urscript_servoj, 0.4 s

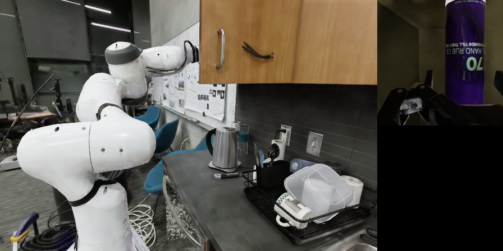R joints -114 -64 78 -96 76 153 -14, 774 -86 623, 83 -46 -31, 48 88 -1, 80. Camera -98 -408 519, 65 72 -24, 74 -67 -1
servoj([-1.9955, -1.1124, 1.3587, -1.6680, 1.3180, 2.6777, -0.2369])
rq_move(25)

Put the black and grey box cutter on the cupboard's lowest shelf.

servoj([-1.8282, -1.1304, 1.2793, -1.8233, 1.3058, 2.6699, -0.2486])
rq_move(26)
